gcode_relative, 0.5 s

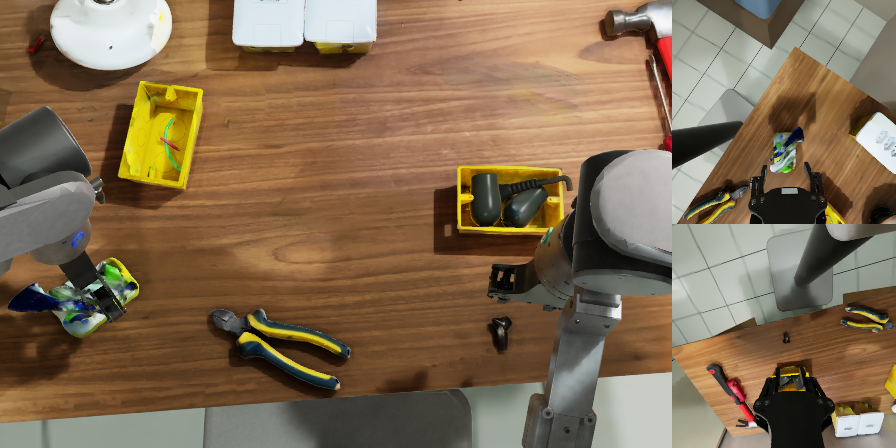R 261 -172 143, 1 0 -100, 17 99 0, 34. L 280 258 77, -11 13 -99, 76 65 0, 70. Camera 153 -4 850, 24 1 -97, 2 -100 -1

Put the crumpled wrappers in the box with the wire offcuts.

T1 G91 G1 X0.0 Y0.0 Z0.0 A0.0 B0.0 C0.0 S34.9
T2 G91 G1 X-4.7 Y4.7 Z-32.5 A-0.1 B0.1 C0.2 S29.5
